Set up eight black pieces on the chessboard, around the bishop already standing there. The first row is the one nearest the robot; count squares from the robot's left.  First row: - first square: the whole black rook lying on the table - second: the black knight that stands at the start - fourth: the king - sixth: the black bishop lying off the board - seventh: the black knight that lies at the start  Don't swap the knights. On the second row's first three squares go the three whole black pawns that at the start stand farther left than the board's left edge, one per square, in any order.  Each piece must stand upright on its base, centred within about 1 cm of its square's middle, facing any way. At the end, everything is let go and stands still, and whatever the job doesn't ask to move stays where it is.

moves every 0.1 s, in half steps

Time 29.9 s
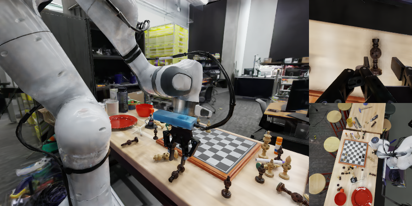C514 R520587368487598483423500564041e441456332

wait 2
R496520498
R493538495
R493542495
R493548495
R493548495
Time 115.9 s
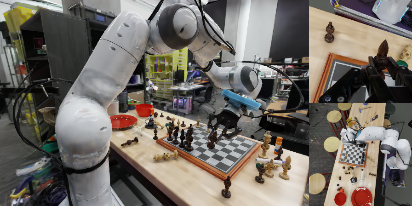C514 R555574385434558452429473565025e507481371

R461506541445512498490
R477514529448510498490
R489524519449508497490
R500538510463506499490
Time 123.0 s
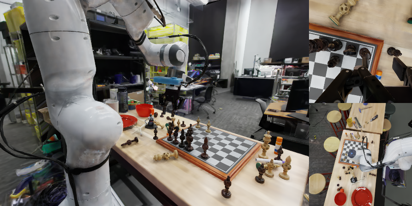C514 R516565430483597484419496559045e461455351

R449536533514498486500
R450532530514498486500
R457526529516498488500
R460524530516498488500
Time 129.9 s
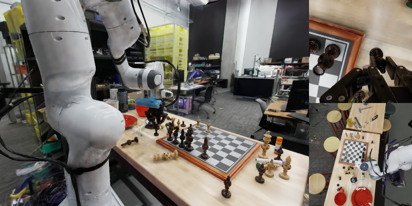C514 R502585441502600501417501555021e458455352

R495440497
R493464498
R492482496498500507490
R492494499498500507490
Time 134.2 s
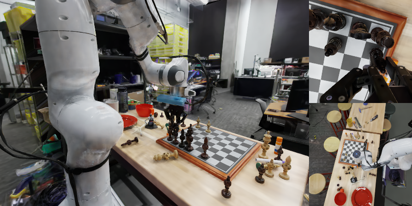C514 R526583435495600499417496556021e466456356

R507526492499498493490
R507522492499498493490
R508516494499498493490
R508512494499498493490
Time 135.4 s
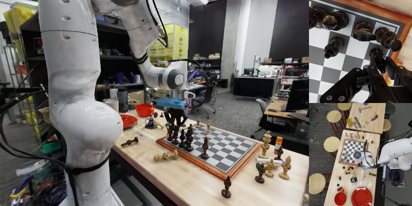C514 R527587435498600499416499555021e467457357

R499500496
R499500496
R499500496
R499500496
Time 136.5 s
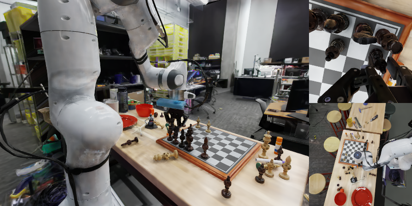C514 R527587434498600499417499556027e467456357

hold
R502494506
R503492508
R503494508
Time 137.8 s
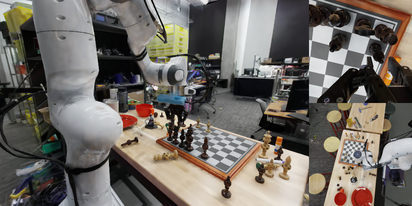C514 R528580435500600500417500556030e465456354

R493396511
R491426537498504504500
R487458561498506504500
R486494582498514504500
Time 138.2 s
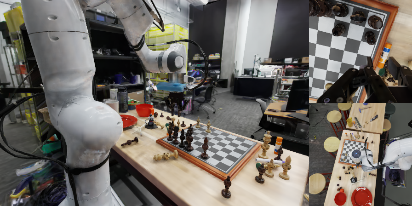C514 R528567441501600501418500558030e462455352

R488518591497518505500
R491530589495520507500
R499530567494514505500
R504528556495514504500
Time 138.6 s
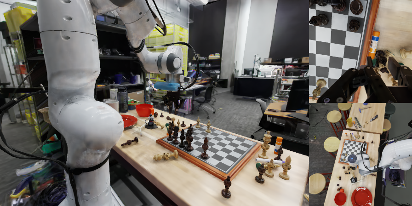C514 R526569452501600501424500565030e466457358

R504522550495516504500
R503518546497516502500
R501516543497512502500
R499516537497510502500
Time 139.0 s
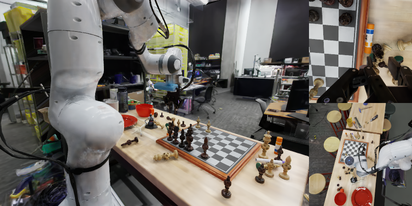C514 R526570458501600501429500570030e469458362

R499516531497508502500
R500516526497508502500
R500516526497508502500
R499516524497506502500
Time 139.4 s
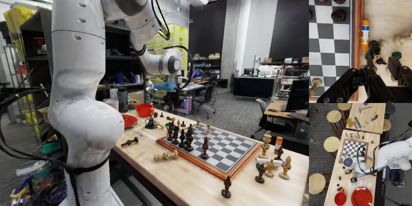C514 R526571461501600502432500574030e470459365

R500516523497506502500
R500516516497504502500
R499514511
R501512507
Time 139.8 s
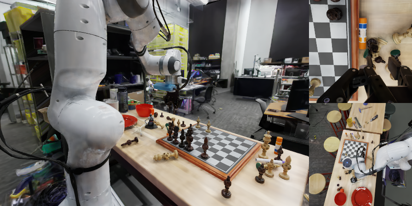C514 R526571463501600502434500575030e471460366

R499512506
R499512506
R498512504
R498512504
R498508501
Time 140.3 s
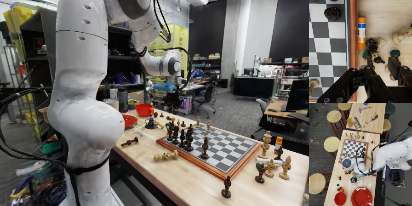C514 R526573464501600501434500575030e472460367

hold
hold
R500496497
R500496497
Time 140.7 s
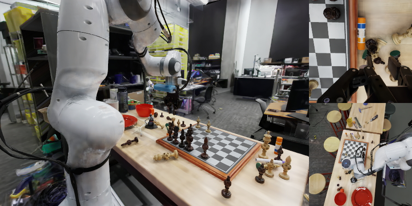C514 R526573464500600500434500575030e472461368

R500498497
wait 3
R500520497
R502538496
R502542496
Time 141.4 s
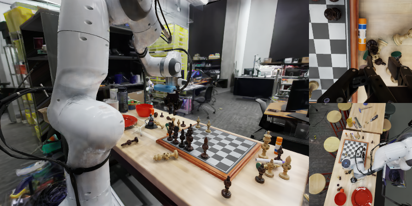C514 R526575463500600499434500575030e473461368

R502548499
R502546503
R504542505
R502538506
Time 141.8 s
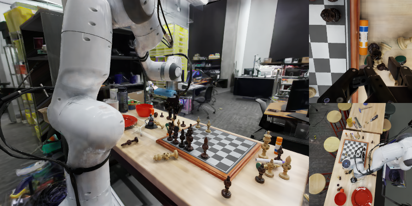C514 R526580463499600498434501575030e474462370

R501530504
R501526504
R502524503
R502524503
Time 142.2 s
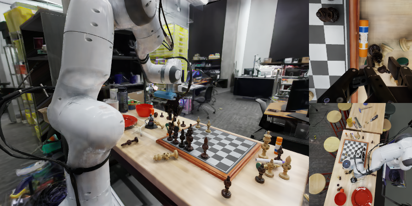C514 R526583463499600498434501575030e475463372

R502522503
R502520503
R501518504
R501514504
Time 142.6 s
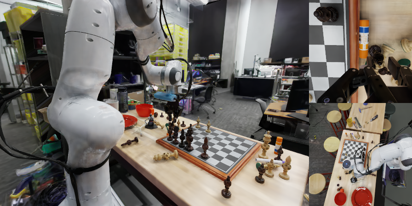C514 R527585463499600498434501575030e476463372

R500510503
R501508502
R501508502
R500506500
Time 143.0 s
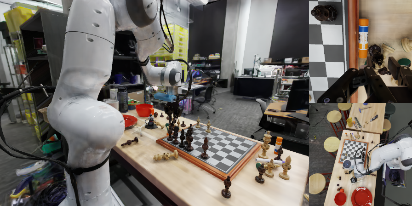C514 R527586464499600499434500575030e476463373

R500504500
hold
hold
hold
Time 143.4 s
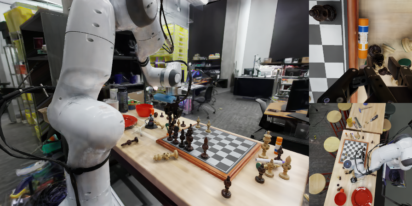C514 R527587464500600500434500575030e476463373

hold
R500498497498500501470
R500498497498500501470
R500498497498500501472
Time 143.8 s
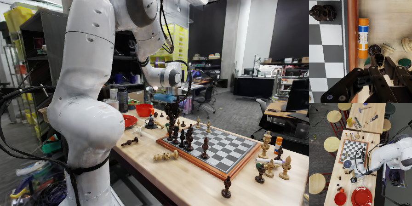C514 R527587464500600500434500575014e476463373

R499498498498500501482
R499498498498500501491
R499498498498500501491
R499498498498500501491
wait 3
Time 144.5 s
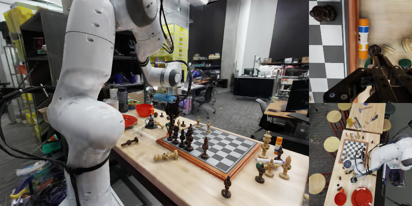C514 R527587463500600500434500575009e476463373

hold
R501482502
R501468502
R501444502
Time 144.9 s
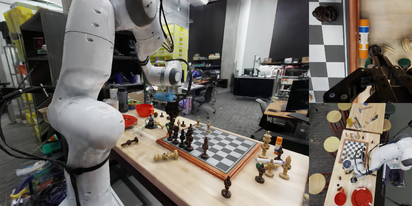C514 R527585463500600499434500575009e476463372

R501428502
R498432501
R498444501
R496468501
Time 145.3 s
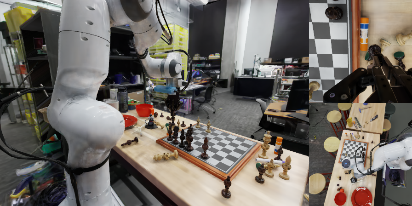C514 R527575463501600499434501575009e473461369

R494488502
R495500504
R495504504
R497504505
R497504505
R497504505
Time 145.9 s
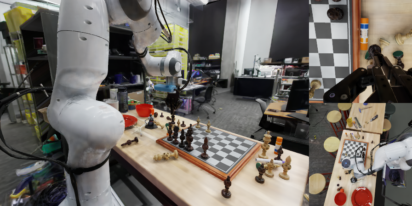C514 R527573463501600499434501575009e472461368

R497504505
R498504504
R500504503
R501504502
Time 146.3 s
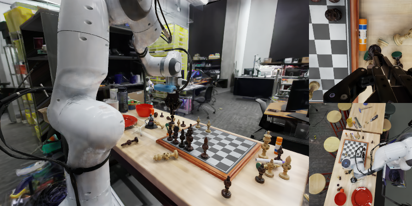C514 R526574463500600499434500575009e472461368

hold
hold
hold
hold
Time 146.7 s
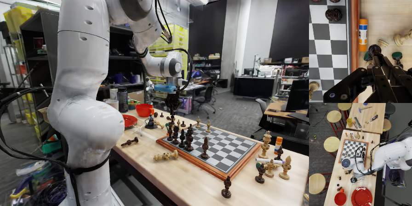C514 R527574463499600499434500575009e473461368

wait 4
R503490495
R504482486
R507460461
R510438438
R509418411
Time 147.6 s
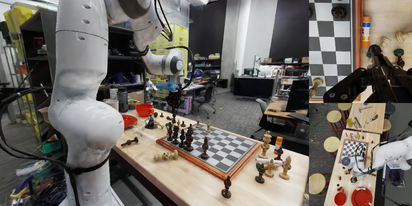C514 R529570461500600501434499575009e471460365

R506408388
R503404375
R499406370
R498416372
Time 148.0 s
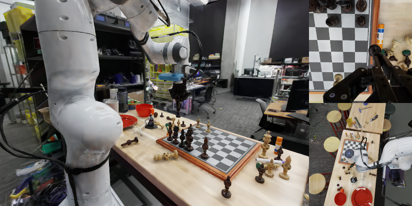C514 R533556447500600500434500575009e464456355

R496426373
R495452384
R493476395500502503491
R489512422
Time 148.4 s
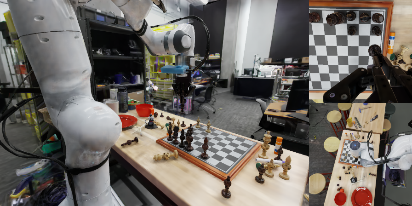C514 R535549434500600501434500575009e458454346

R487540442
R486568463
R488586479
R492576486
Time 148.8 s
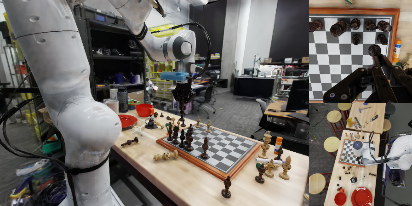C514 R534557428499600500434499575009e457454345

R494582489
R497580492
R498578494
R496556495
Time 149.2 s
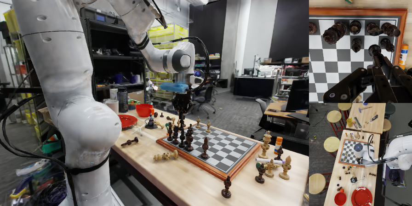C514 R534569428499600500434499575009e460454348

R496548495
R498540497
R496538495
R496536495
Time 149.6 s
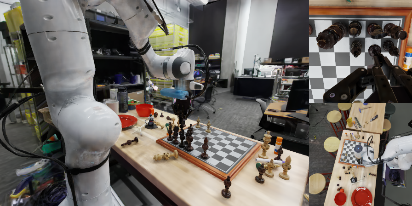C514 R534575428499600500435499576009e462455350

R496532495
R496528495
R495524497
R495522497
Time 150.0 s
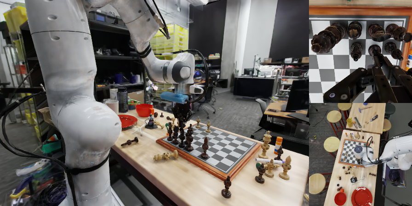C514 R534579428499600500435499576009e464455352

R495522497
R495520497
R495514497
R495508497
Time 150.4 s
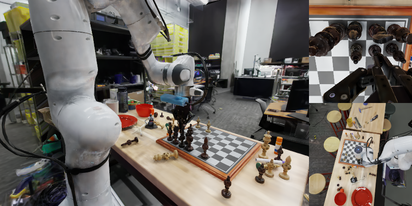C514 R534581428499600500435499576009e465455353

R495504497
R495502497
R495502497
R495502497
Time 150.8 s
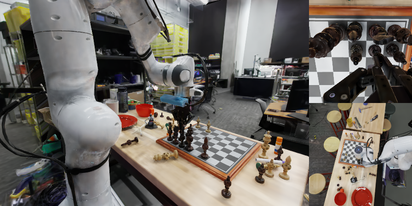C514 R534582427499600500435499576009e465456353

R495500497
R495500497
R495500497
R496500498
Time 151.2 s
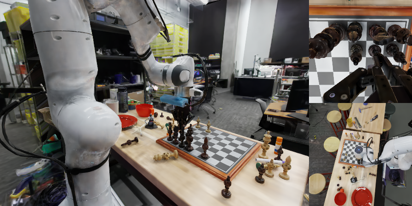C514 R534582427499600500434499576009e465455352

R496498498
R498500497
R499500498
hold
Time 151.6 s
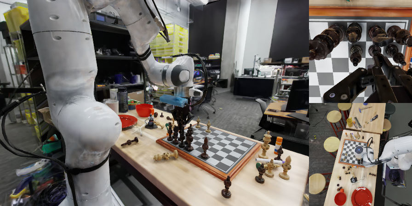C514 R534582427499600500434499575009e465455352

hold
hold
R499500498498500501514
R499498498498500501510
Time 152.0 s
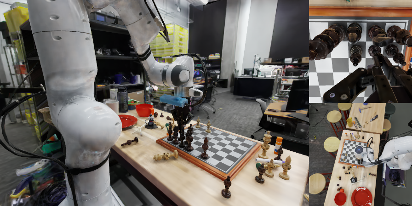C514 R533582427499600500434499575013e465455352

R499498498498500501510
hold
R501496502
R501496502
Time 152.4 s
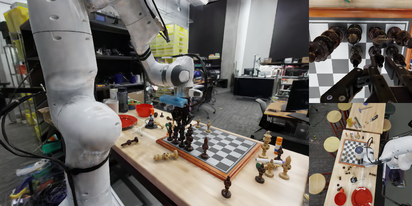C514 R533582427499600500434499575019e465455352

R501496502
R502496503
R502496503
R502496503
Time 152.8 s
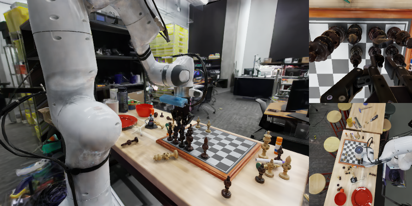C514 R533582427499600500434499575019e465455352

R502498503
R501486502
R501474502
R502442499
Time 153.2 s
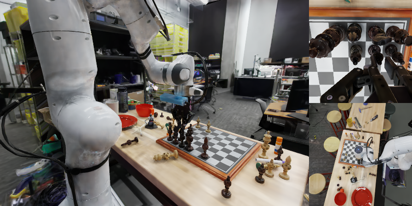C514 R533580427498600500434499575019e464455351

R502412499500502497500
R490402497504504492500
R478404495506508485500
R447444491507512479500
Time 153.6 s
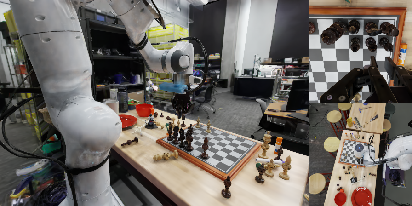C514 R533566428501600502435499576019e458454345

R422482485506516475500
R424508481503514478500
R424526479504512476526
R427532479507512474526
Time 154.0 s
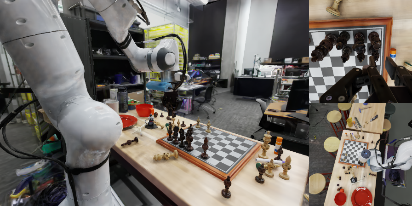C514 R520565428508600504440502580026e448454338

R425536480508512471524
R420536479508514471514
R417534479509514470506
R420532479510512471500
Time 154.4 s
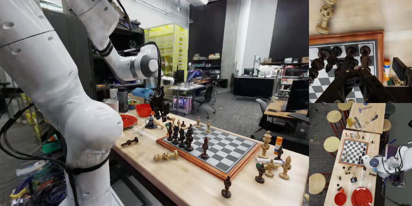C514 R507570427518598505445505583045e439456332

R420530479512512470500
R421530481513512472500
R424528481513512472500
R424528481513512472500
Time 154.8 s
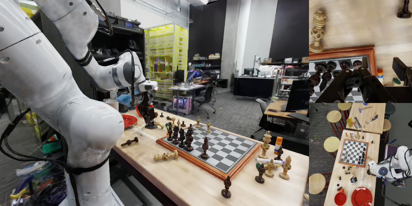C514 R495574426527596508449507586045e432459326

R424528484513512472500
R425528486514512473500
R423528487517512474500
R422530488519510475500
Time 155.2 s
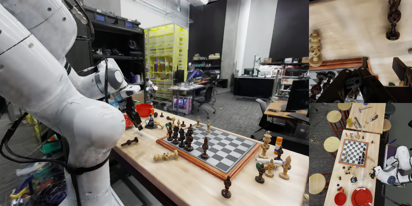C514 R480579424539592510456510589045e424463319

R426528490517510476500
R450520491515508483500
R458516495513506484500
R465516497513506487500
